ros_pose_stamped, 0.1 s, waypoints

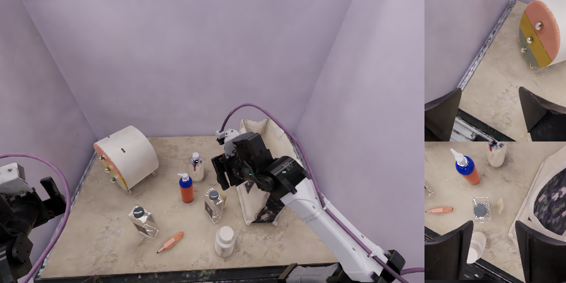R 286 -111 304, 65 37 -66, 50 -87 0, 63. L 190 409 329, 80 43 -43, 47 -88 0, 87. Camera -86 -33 839, 70 -5 -71, -5 -100 2
right_pose: {position: {x: 0.2862, y: -0.1106, z: 0.3038}, orientation: {x: -0.880, y: -0.237, z: -0.398, w: 0.106}}
right_gripper: {position: 0.0628}
left_pose: {position: {x: 0.1899, y: 0.4091, z: 0.3288}, orientation: {x: -0.820, y: -0.203, z: -0.519, w: 0.131}}
left_gripper: {position: 0.0868}

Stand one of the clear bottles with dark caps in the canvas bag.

right_pose: {position: {x: 0.2682, y: -0.0948, z: 0.2692}, orientation: {x: -0.875, y: -0.251, z: -0.399, w: 0.110}}
right_gripper: {position: 0.0625}
left_pose: {position: {x: 0.1896, y: 0.4088, z: 0.3282}, orientation: {x: -0.821, y: -0.204, z: -0.518, w: 0.130}}
